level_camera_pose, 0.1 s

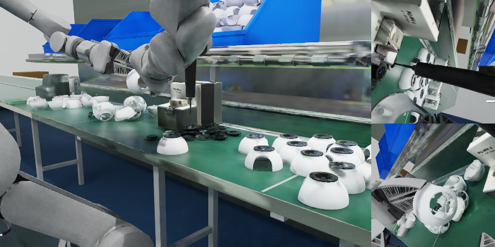R -113 51 856, -32 21 92, 57 82 1, 91. L -134 38 990, 82 25 -52, 31 -95 3, 4. Camera 224, 0 20 98, 100 1 0
R472513464468521592557582501091 L466509497582525448531405503004

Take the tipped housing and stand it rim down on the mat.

R470513465470515594551586502092 L465510494584513448526405518000
